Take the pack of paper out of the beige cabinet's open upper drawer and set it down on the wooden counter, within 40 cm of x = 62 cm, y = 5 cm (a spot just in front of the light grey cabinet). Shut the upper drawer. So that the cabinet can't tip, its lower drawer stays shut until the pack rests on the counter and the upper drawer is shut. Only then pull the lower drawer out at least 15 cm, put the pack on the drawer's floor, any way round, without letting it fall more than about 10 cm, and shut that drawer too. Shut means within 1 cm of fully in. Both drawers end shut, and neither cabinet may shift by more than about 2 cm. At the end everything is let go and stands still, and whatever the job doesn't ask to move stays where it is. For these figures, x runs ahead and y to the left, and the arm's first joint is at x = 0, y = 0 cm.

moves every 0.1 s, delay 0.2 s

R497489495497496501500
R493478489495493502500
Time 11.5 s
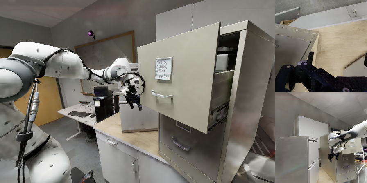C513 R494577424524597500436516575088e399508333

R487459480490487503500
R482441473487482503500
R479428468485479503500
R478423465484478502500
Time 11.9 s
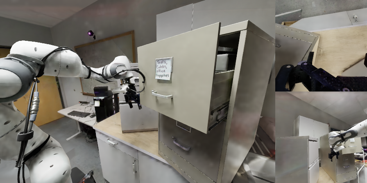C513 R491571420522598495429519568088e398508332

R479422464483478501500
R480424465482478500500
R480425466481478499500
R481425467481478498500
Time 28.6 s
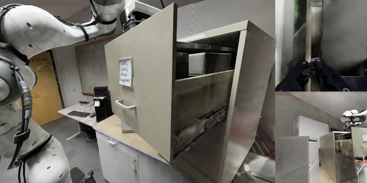C513 R505509351518592466416497446056e403507332

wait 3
R501494500
R502487500501500498490
R504483498
R506481495502500499490
R507481493
R508482492502500501490
R506480496503501501490
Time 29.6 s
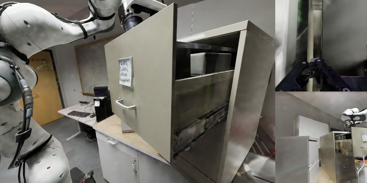C513 R506503349521592468417501445056e405507333

R503477500505501500490
R500471504507500499490
R498466505508500497490
R495463504510500496490
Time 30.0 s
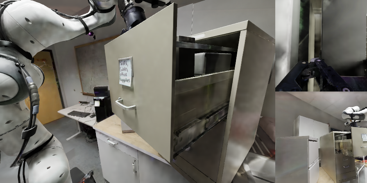C513 R506498348522593471416503445056e408507335

R492463503510500494490
R488464500511500492490
R484465496511500491490
R484464495512499488490
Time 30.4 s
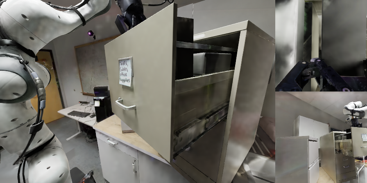C513 R504488347527593477417511446056e410507337

R484462495514499485490
R489459499516498481490
R493455503518499478490
R500452508518499476490
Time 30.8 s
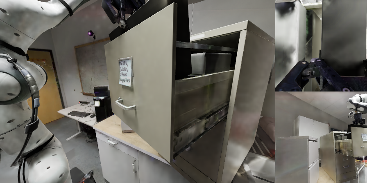C513 R499477343538591485419525447056e408507335

R506451512519499475490
R507454525518495477490
R506457537517490480490
R497465553515484485490
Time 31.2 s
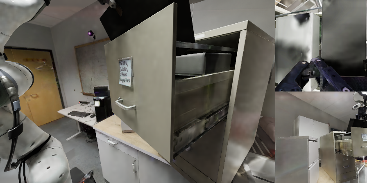C513 R496463340557582498427549452056e402508329

R488471565513480489490
R481478573511478492490
R477482575510477494490
R475486574508477496490
